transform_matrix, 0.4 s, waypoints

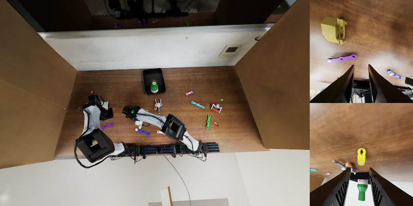R 276 101 64, 40 -21 -89, 36 93 -6, 41. L 242 362 111, 0 -1 -100, 26 -96 1, 31. Camera 28 26 910, 37 0 -93, -4 -100 -1
right matrix: -0.842 0.360 0.401 0.276 0.297 0.931 -0.211 0.101 -0.449 -0.059 -0.891 0.064; gripper: 0.041
left matrix: 0.964 0.264 0.005 0.242 0.264 -0.964 -0.008 0.362 0.002 0.009 -1.000 0.111; gripper: 0.031

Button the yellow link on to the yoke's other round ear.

right matrix: -0.843 0.377 0.384 0.292 0.320 0.925 -0.207 0.095 -0.433 -0.052 -0.900 0.028
left matrix: 0.964 0.265 0.006 0.242 0.265 -0.964 -0.009 0.362 0.003 0.010 -1.000 0.111
